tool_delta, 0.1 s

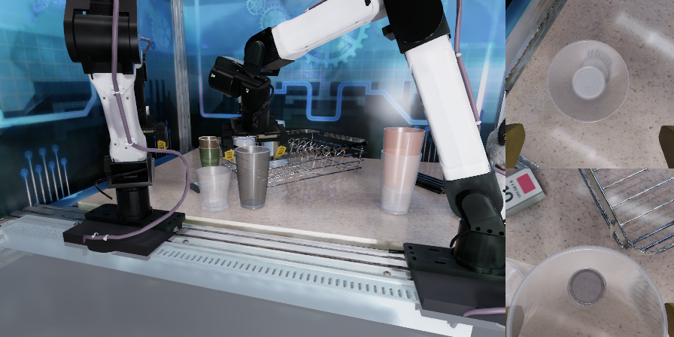R 3 167 721, -2 87 50, 99 -5 12, 93. L -299 176 823, -12 89 43, 96 0 26, 92. Camera 294, 0 27 96, 100 0 0

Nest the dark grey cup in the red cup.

R505496507504500500501 L500500500500500500501
